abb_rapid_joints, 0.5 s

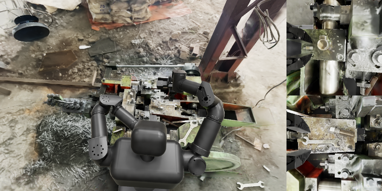R joints 52 -159 -43 -88 -59 38 56, 526 -165 86, 0 0 -100, 100 0 0, 45. L joints -90 16 -109 -140 168 -36 79, 197 -34 -9, 1 -1 -100, 2 -100 1, 27. Camera -179 20 1173, 55 2 -84, 6 -100 1
T_ROB_R: MoveAbsJ [52.4,-158.6,-42.8,-87.7,-59.3,37.7,55.6], vmax, fine, tool0;
T_ROB_R: g_MoveTo 45.0;
T_ROB_L: MoveAbsJ [-90.3,16.5,-108.9,-139.8,168.5,-35.5,79.1], vmax, fine, tool0;
T_ROB_L: g_MoveTo 27.3;

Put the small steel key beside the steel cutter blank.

T_ROB_R: g_MoveTo 46.5;
T_ROB_L: MoveAbsJ [-88.8,16.4,-109.9,-138.8,166.7,-35.2,79.3], vmax, fine, tool0;
T_ROB_L: g_MoveTo 0.0;
